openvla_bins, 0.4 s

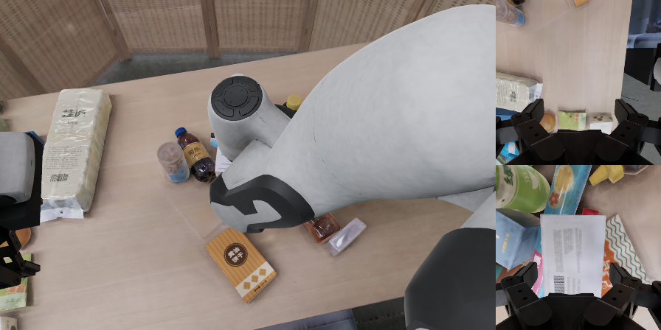R -7 -8 772, 2 25 97, -7 97 -25, 85. L -284 91 455, -1 45 89, 22 87 -43, 85. Camera 770, 0 -45 -89

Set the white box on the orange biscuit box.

128 128 128 128 128 128 243 128 128 128 128 128 128 255
